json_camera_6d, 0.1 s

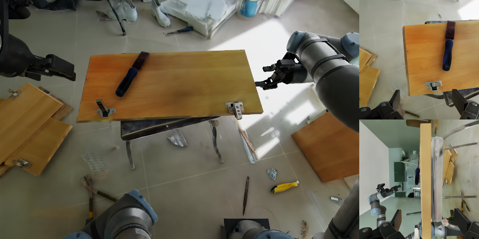R 307 -165 712, -99 10 -6, -1 46 89, 87. L -304 -106 454, 6 7 100, 100 3 -6, 87. Camera 1027, 1 -45 -89
{"right": {"position": [0.307, -0.165, 0.712], "rotation": [-0.112, -0.885, 0.452, -0.006, 0.455, 0.890], "gripper": 0.087}, "left": {"position": [-0.304, -0.106, 0.454], "rotation": [0.034, -0.997, 0.073, 0.998, 0.029, -0.058], "gripper": 0.087}}

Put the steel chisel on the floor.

{"right": {"position": [0.307, -0.165, 0.712], "rotation": [-0.111, -0.885, 0.452, -0.006, 0.456, 0.890], "gripper": 0.087}, "left": {"position": [-0.260, -0.165, 0.542], "rotation": [0.161, -0.945, 0.285, 0.985, 0.135, -0.110], "gripper": 0.087}}
